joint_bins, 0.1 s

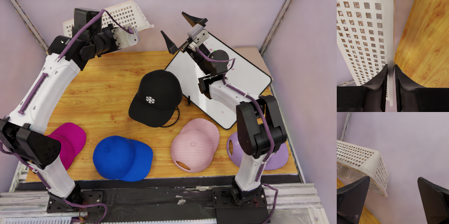R joints 18 108 74 70 -26 -11, 500 -78 396, 56 64 52, 49 -77 41, 85. L joints -21 106 115 -43 -8 63, 501 167 336, 82 -17 -55, -58 -25 -78, 9. Camera -84 -48 847, 49 0 -87, -3 -100 -1

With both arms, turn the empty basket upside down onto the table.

128 119 123 121 129 129 254 132 127 123 129 132 131 0
